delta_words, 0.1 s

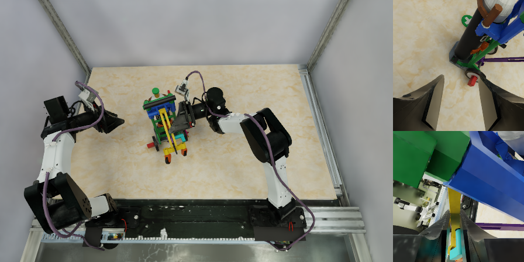R -123 752 435, -94 -5 -32, -22 83 51, 12. L -323 740 482, 70 33 63, 71 -30 -64, 49. Camera 946, -3 87 49, 100 4 0

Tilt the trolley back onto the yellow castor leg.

R right 0 close 12 L up 12 away 2 tipaway 2 cw 5 tipright 2 open 1
